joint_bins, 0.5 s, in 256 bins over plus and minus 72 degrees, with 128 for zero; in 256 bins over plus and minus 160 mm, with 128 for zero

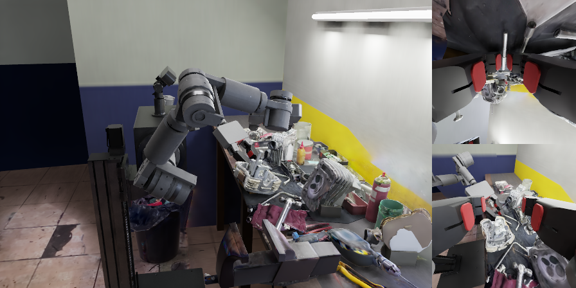R joints 59 69 104 84 41 59 -98, 521 -12 306, 21 86 -47, 97 -24 0, 106. L joints 16 38 -33 -118 102 -64 -17, 537 172 22, 50 -56 -65, 75 66 1, 28. Torso joints 580. Base. Head 0 45. Camera 101 -1324 724, 14 93 -34, 99 -15 0

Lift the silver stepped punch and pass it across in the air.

128 128 128 128 128 128 128 255 129 128 129 128 130 129 128 0 128 128 128 128 128 128
